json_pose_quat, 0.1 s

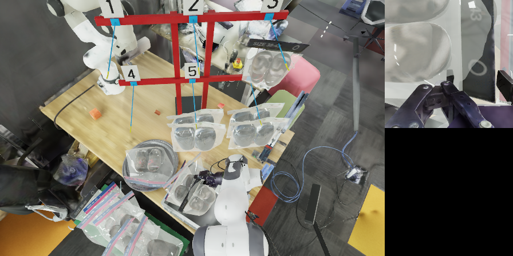R 589 5 170, 31 78 -54, 32 45 83, 59. Camera 190 140 1439, 49 -12 -86, -22 -98 1
{"arm": {"position": [0.589, 0.005, 0.170], "rotation": [0.057, 0.221, 0.850, 0.475], "gripper": 0.059}}

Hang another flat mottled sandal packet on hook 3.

{"arm": {"gripper": 0.054}}
